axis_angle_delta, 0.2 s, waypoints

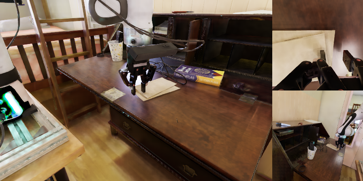R 336 -304 15, 0 0 -100, -94 35 0, 33. Camera -34 -629 284, 65 59 -48, 67 -75 -2

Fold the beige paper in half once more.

position: 0.0 -0.2 -0.9; rotation: -0.17 -0.32 0.93 0.2; gripper: 3.4
